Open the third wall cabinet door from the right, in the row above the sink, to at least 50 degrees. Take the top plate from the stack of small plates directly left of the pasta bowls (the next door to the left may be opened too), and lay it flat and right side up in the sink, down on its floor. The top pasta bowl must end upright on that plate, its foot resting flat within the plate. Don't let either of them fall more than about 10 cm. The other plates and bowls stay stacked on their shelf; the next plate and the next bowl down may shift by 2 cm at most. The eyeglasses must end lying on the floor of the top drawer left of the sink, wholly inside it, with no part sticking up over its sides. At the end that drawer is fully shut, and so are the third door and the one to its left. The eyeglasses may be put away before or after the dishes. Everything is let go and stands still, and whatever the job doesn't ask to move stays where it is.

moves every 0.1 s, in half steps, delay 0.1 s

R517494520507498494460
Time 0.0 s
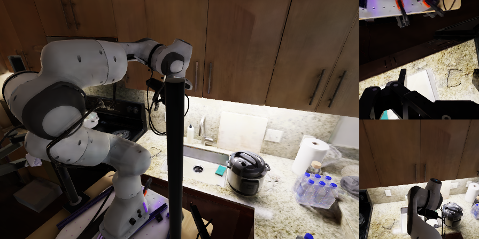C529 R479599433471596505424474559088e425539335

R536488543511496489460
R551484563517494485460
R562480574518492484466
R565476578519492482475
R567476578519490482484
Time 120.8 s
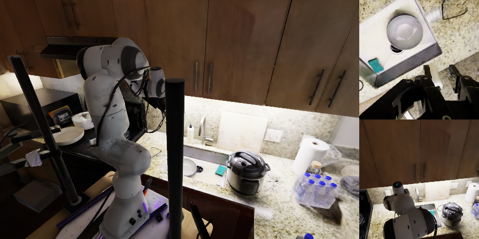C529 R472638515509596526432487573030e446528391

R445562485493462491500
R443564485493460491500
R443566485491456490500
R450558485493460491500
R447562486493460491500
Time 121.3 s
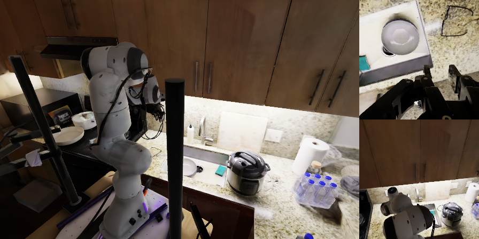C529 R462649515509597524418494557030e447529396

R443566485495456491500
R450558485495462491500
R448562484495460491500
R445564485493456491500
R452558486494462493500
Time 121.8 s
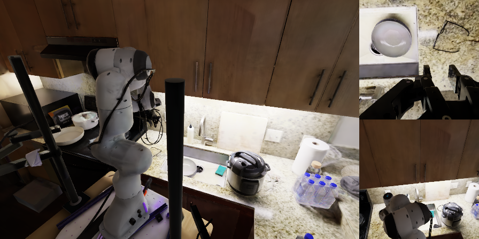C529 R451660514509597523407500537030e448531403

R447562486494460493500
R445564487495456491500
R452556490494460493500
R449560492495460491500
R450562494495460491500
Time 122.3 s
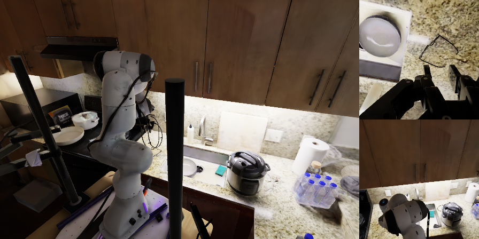C529 R439673512509597522401506511030e449535412

R456556496495464491500
R453562498496464490500
R451566499496462490500
R452562499498466490500
R449566498498466490500
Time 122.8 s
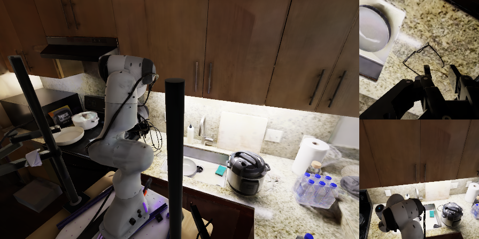C529 R429683511509597521401512489030e449539419

R448568500498464488500
R452566499500466489500
R451568499500466489500
R449570498501466487500
R451570499501466487500
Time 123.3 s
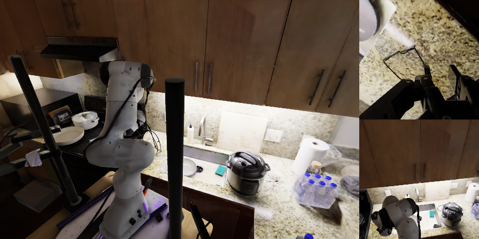C529 R418696509511597522407518467030e444547429

R447572497502466486500
R447574497504466486500
R447576497504468486500
R447576497504468486500
R447578497505468487500
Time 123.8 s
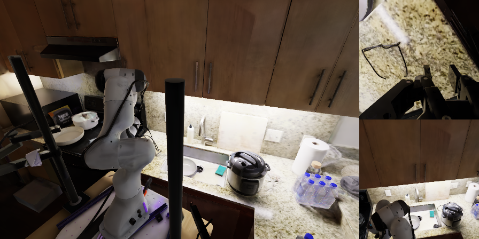C529 R406711506514595526420527447030e433557437

R447578497506468485500
R462558501507476490500e458548523
R461558499507478490500e459550520
R465560500507476488500
R460568496509474484500
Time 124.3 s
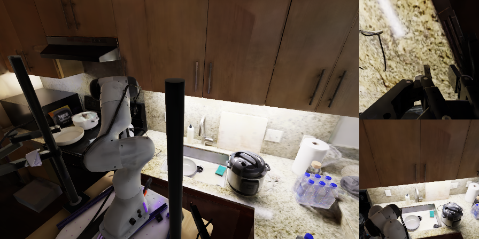C529 R398723503515594531431533435030e423566441

R466556499508478486500
R462560497508478486500
R460564498509476484500
R456570496511474485500
R466558499510478487500
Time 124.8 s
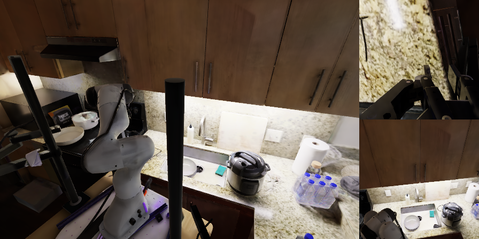C529 R389737500517591538447541426030e414577443

R463562500510478487500
R461566501513476486500
R457574499515474485500
R465558500512480488500
R468564504519480491500
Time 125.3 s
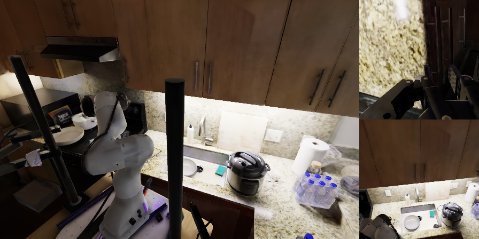C529 R382748498518587545460549422030e406587443

R469568511528478490500
R477560514527482492500
R480566516533482494500
R484562522536484496500
R491550522531488498500
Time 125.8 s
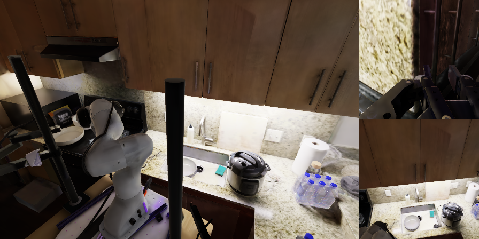C529 R377760498515578561473563427030e398600441

R494544519529490497500
R497536523529490499500
R499530523527490498500e486558487
R498528519522492499500e490552487
R501520513518494499500
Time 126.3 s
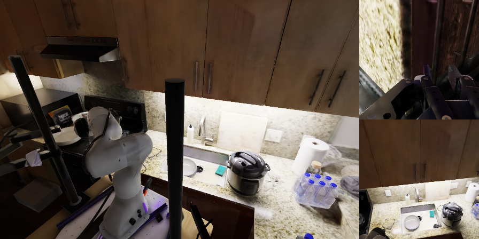C529 R376769501510564576478576439030e394613438

R500516511516496498500
R500514511514496497500
R500514511514496497500
R501516509516496498500
R503514508513496499500
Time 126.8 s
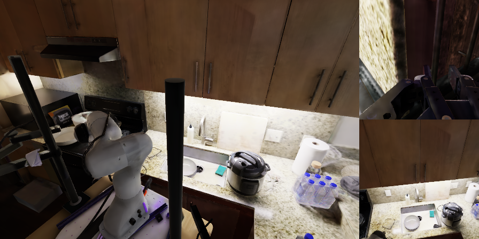C529 R376772503508557581479581445030e393619436

R504510506510496498500
R504504506505498498500
R504498506
R504494506
R505494504
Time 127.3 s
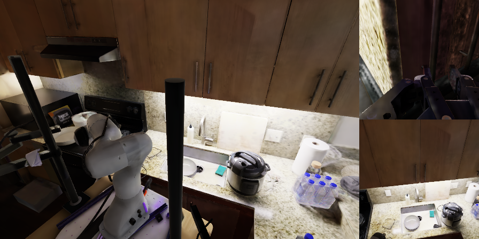C529 R375774503507555583479582447030e392622435

R506494502
R506496501
R504496500
R503496497
R503498497
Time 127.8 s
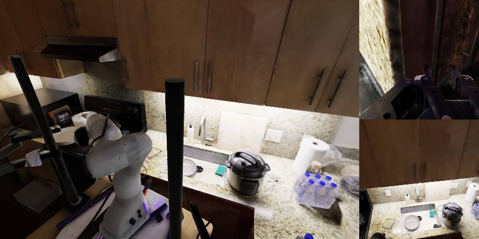C529 R376773504507554584480583448030e392622435

R504498495
R506498496
R505498498
R503498497
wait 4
R505508515
R510518528
R510520528
R507530534
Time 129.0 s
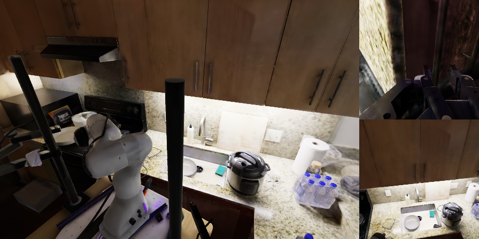C529 R377773505508553584481584449030e392623435

R506538533
R505540530
R505540530
R503538529
R501536529
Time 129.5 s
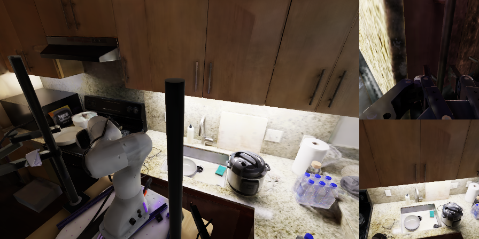C529 R378775509508552585480584450030e394626435

R500534526
R500534526
R501534524
R501532522
R502528516
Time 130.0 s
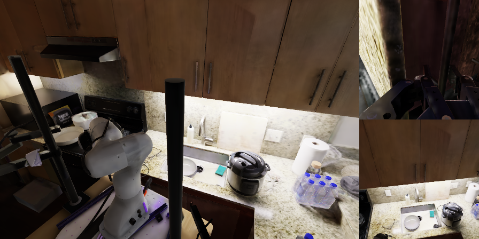C529 R378777512508552585480584450030e395629435

R502526512
R502522512
R502522512
R502520510
R502516510
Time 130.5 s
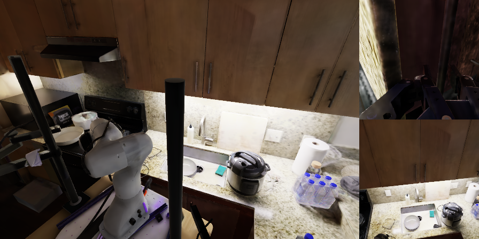C529 R378779513508553584480584449030e396631436

R502514510
R502510510
R501504509
R499500506
R498498506
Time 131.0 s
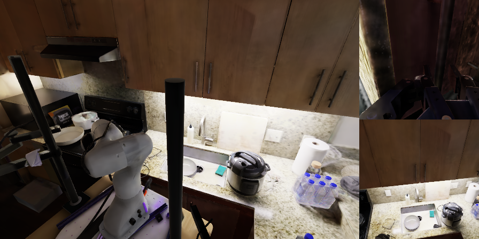C529 R379781513508555583480583448030e398633436

R498496506
R498494504
R498494504501500498470
R498494504501500498470
R497494501503500499472
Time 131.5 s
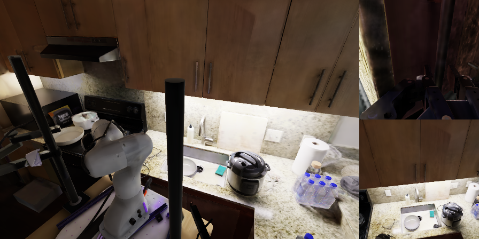C529 R379781514508554584481583448018e398633436

R498498495500500500482
R497496497503500499486
R497496497503500499486
R497496497503500499486
R497496497
R497496497
R497496497
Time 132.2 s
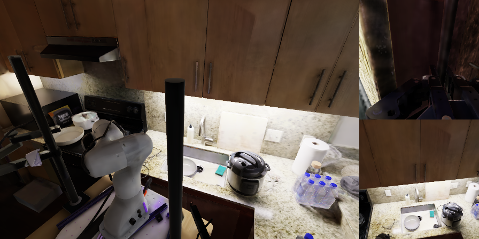C529 R379781514508554584481583448014e398634436

R499496497
R499496497
R499496497
R499496497
R499496497
R491496481492500503490
R484496465485500505490
R476498440473500508490
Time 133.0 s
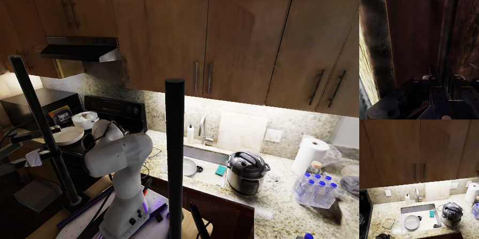C529 R378781514508554584481583448014e398632436

R468498417460502511490
R462500401453502515490
R459500396450504516490
R466498416460504513490
R469498424462504512490
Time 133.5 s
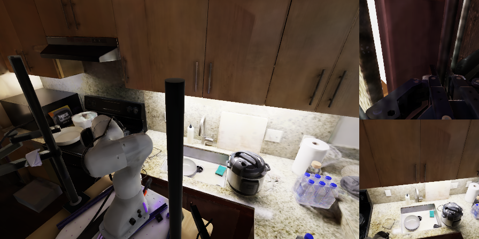C529 R374782501506570571477571433014e398626438

R474498433466504509490
R476498438467504510490
R479498443470504509490
R482498455475504507490
R484498461477504508490
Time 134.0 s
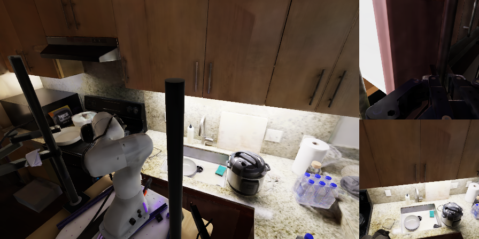C529 R371782493504578562474561425014e398622440

R485498463478504506490
R485498463478504506490
R485498463478504506490
R483498463479502508490e521486518
R483498463479502508490e521486518
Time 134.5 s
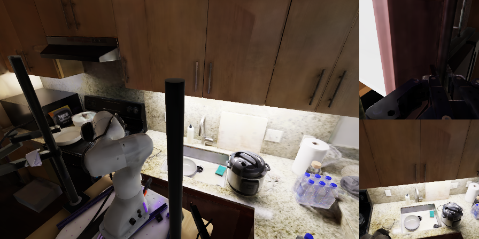C529 R370782489504581558473557422014e399621440

R485498468480502507490
R488498473482502506490
R490496478484502506490
R490496478487502505490
R491496481487502505490
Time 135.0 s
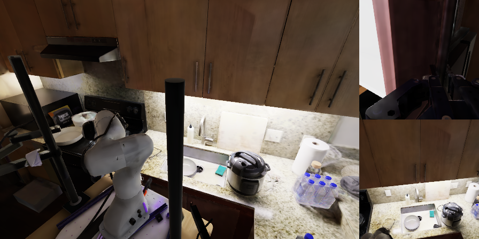C529 R369782488504583555472554421014e400620441

R491496481487502505490
R492496483489502506490
R494496489492502503490
R496496494
R498496499
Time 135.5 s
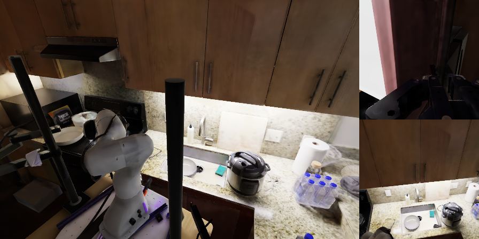C529 R368782485502586550470548418014e401619442

R499496502
R500496504
R500496504
R500496504
R500496504502500501528
R500496504502500501528
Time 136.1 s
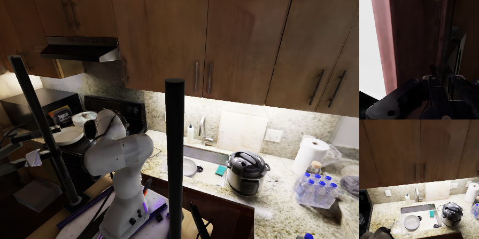C529 R368782484502587550470548418014e401619442

R500496504502500501528
R507504503503500499520
R515514500501500498511
R517516505
R516516509
